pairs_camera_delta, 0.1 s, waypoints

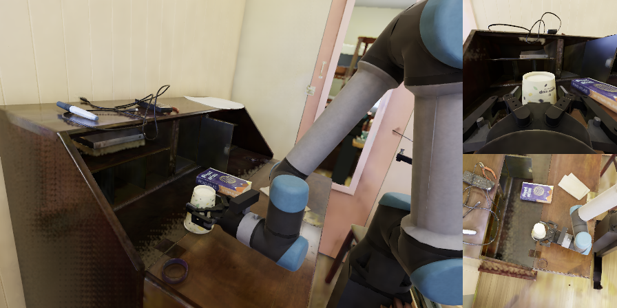R -86 133 665, -78 -28 57, 62 -17 77, 85. Camera 433, 16 -93 -33

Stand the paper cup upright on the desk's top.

position x=+0 y=+0 z=-1 rotation rx=+0.1 ry=-0.1 rz=-0.4 grip=-14
